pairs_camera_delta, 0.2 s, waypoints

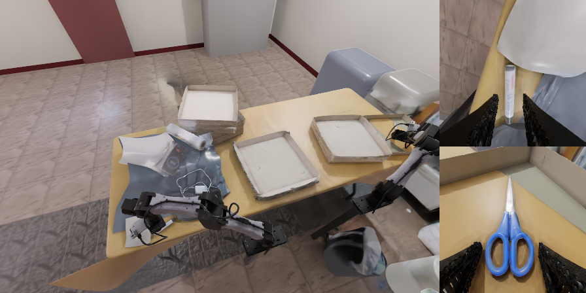R 1223 -72 1249, 33 -16 93, 91 33 -27, 76. L -290 370 848, -9 69 72, -63 -60 50, 35. Camera 950, 0 -62 -78

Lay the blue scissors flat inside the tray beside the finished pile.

R: position x=-1 y=+2 z=+1 rotation rx=+0.0 ry=+0.0 rz=-0.2 grip=+1 | L: position x=-6 y=+17 z=+10 rotation rx=+0.0 ry=+0.4 rz=+0.9 grip=-1
